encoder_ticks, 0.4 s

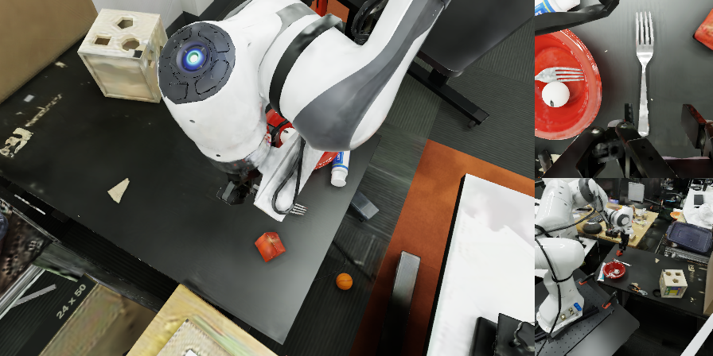R joints 40 62 -28 -86 31 126 74, 595 186 119, -23 -7 -97, 93 26 -24, 48. Camera 766 409 653, -30 -35 -89, -76 66 0
2503,2751,1734,1070,2403,3483,2889,48

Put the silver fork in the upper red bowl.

2484,2808,1769,1079,2412,3540,2872,48
